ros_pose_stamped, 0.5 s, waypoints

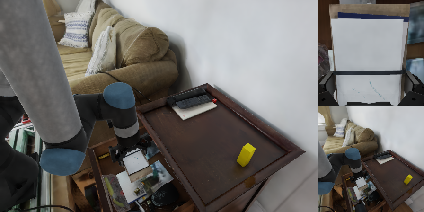R 332 6 -14, 0 0 -100, 100 4 0, 78. Camera 270 -375 532, 32 70 -63, 90 -44 -3
pose: {position: {x: 0.3323, y: 0.0063, z: -0.0138}, orientation: {x: 0.694, y: 0.720, z: 0.000, w: 0.001}}
gripper: {position: 0.0784}

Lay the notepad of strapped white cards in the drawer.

pose: {position: {x: 0.3328, y: 0.0071, z: -0.0338}, orientation: {x: 0.692, y: 0.722, z: 0.000, w: 0.001}}
gripper: {position: 0.0621}
